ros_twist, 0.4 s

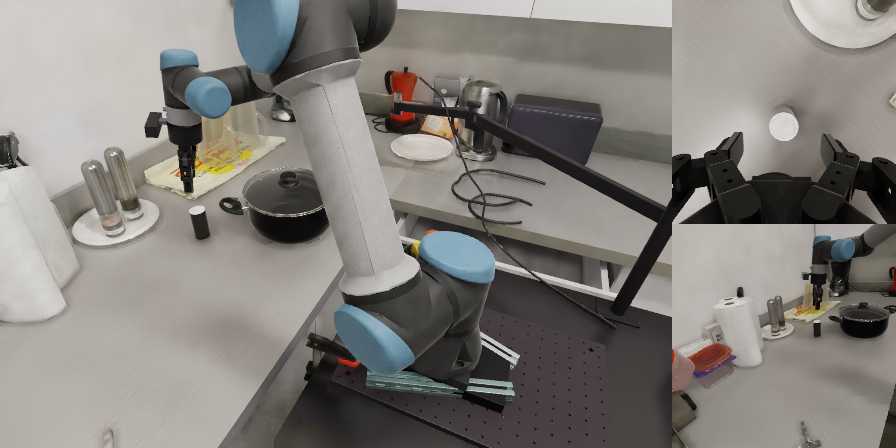R 127 667 177, -7 10 -99, 79 62 0, 70. Camera -521 -38 675, 74 35 -58, 43 -91 0

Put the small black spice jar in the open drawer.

twist: {linear: {x: 0.000, y: 0.000, z: -0.001}, angular: {x: 0.00, y: 0.00, z: 0.00}}
gripper: {position: 0.070}
